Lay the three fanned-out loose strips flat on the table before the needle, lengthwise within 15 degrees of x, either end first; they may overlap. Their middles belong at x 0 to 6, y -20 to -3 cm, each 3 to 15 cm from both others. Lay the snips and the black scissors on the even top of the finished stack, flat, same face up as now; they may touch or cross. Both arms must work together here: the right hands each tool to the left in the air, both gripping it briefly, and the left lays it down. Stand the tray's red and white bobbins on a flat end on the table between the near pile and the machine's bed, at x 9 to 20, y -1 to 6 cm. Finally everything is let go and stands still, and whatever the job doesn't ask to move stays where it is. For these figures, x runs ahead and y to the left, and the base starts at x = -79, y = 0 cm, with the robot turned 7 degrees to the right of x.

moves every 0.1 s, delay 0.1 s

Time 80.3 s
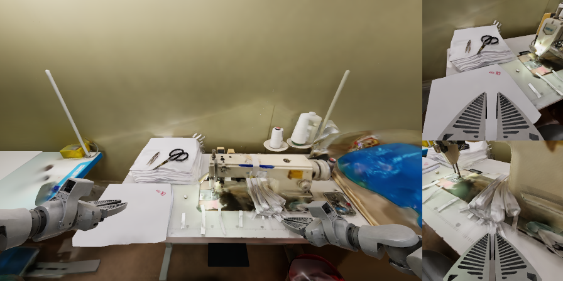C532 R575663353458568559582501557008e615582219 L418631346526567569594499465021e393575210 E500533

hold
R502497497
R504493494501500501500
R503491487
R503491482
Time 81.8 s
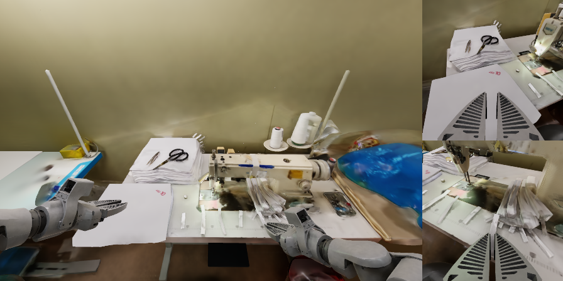C532 R551657345468569565590501543008e603591211 L418631346526567569594499465021e393575210 E500533

R471494505501504501500
R472493506502504501500
R473494506502505500500
R473495506501505500500
R473494507501504501500
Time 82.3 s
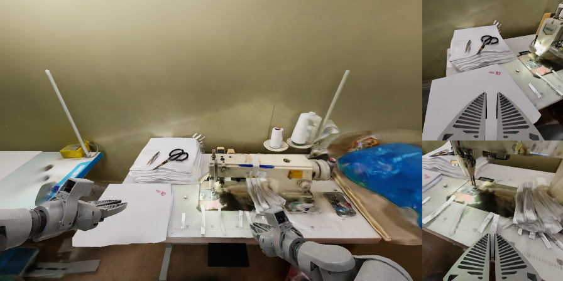C532 R538658345474569568593501536008e591599213 L418631346526567569594499465021e393575210 E500533

R473494507501504501500
R474495507501505501500
R474496508501505501500
R473497508501505501500
R473496508501505501500
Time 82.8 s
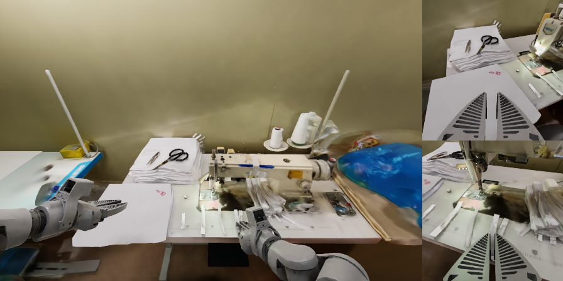C532 R525657348479568570596501528008e576605217 L418631346526567569594499465021e393575210 E500533

R473496508501504501500
R473497509501504501500
R473497509501505500500
R472497508501505500500
R470497509501505501500
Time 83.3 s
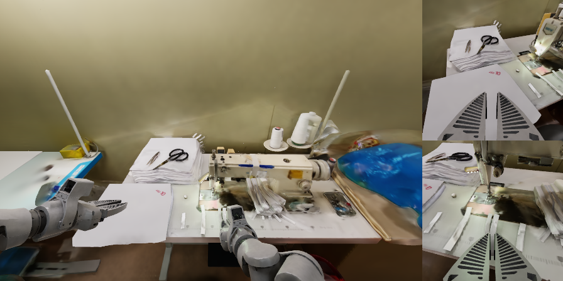C532 R512658350485569571598500521008e562607219 L418631346526567569594499465021e393575210 E500533

R469496510501506502500
R476501507501504502500e470497500
R484506504e480496496
R489509499
R493508499
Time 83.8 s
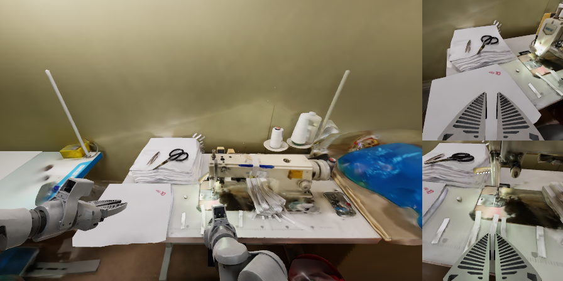C532 R503661352488568572599501516008e551606221 L418631346526567569594499465021e393575210 E500533

R496503500
R497500500
R497498500
R497498500
R497498500
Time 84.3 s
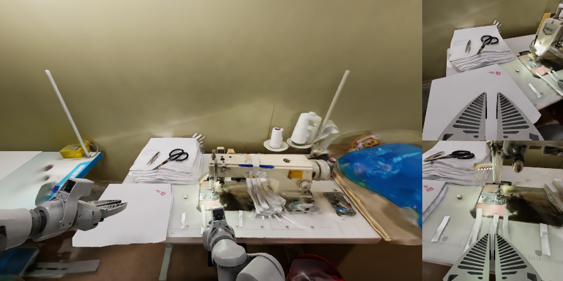C532 R502662353488568572599501516008e551606220 L418631346526567569594499465021e393575210 E500533

R497498500
R498499500
hold
hold
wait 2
R500500500500500500516
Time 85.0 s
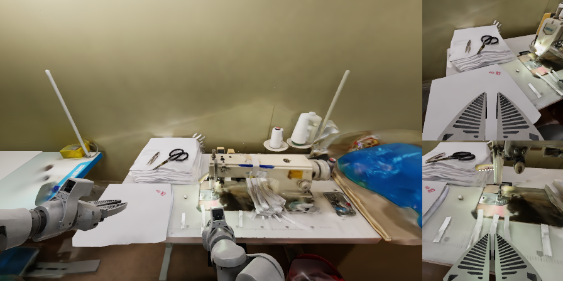C532 R502662352488568573599501516008e551606220 L418631346526567569594499465021e393575210 E500533

R500500500500500500516
R500500500500500500509
hold
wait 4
R500493497
R501487495
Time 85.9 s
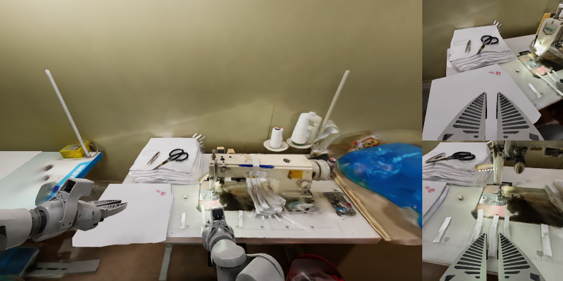C532 R502660352487567573599502516022e550606219 L418631346526567569594499465021e393575210 E500533

R507480492500501499500
R511476489
R530482492499505500500e493494485
R551491497499508500500e496494484
R563497497498510500500
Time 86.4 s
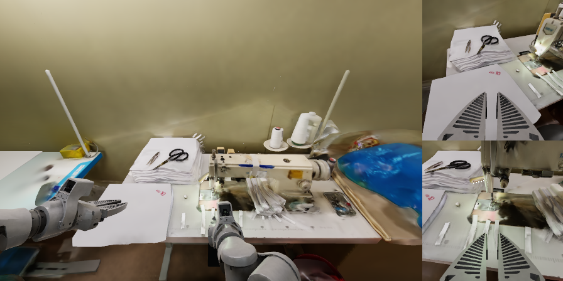C532 R513651350492567574600501509022e549605215 L418631346526567569594499465021e393575210 E500533

R570498497498511500500
R571498497498511500500
R571498497498511500500
R570498498499511501500
R570497498499511501500
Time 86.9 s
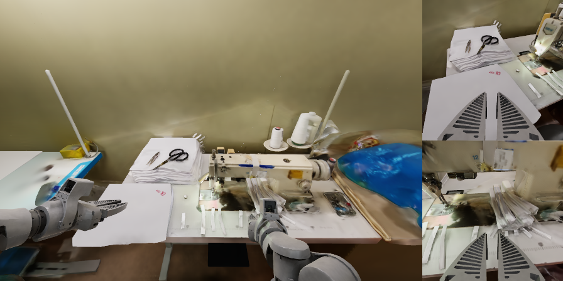C532 R551649349507569572599502488022e551604212 L418631346526567569594499465021e393575210 E500533

R570497498498510500500
R569497499498510500500
R569495501499511500500
R569494503500511500500
R569494504500511501500e512508528
